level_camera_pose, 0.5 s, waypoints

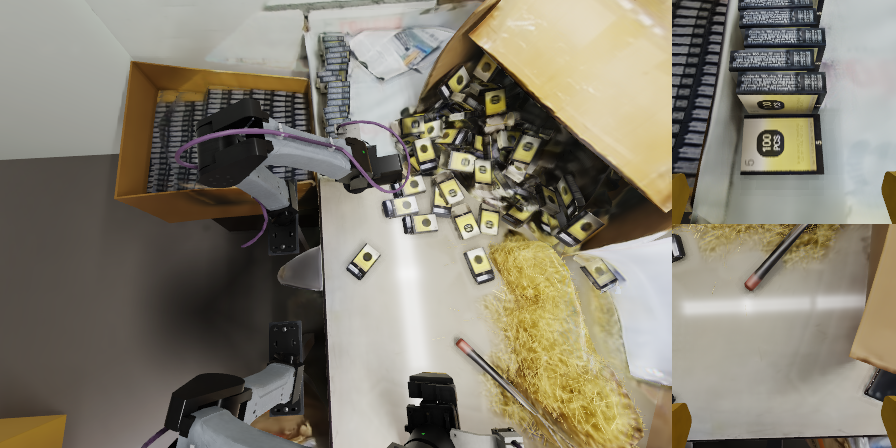R 158 521 -169, 46 89 3, 6 1 -100, 93. L 25 754 387, -10 70 71, 99 0 13, 93. Camera 837, 0 97 25, 100 0 0
R540630208546589503506501400093 L506688347490570571599500513093

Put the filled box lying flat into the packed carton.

L506695350489563577599500513093
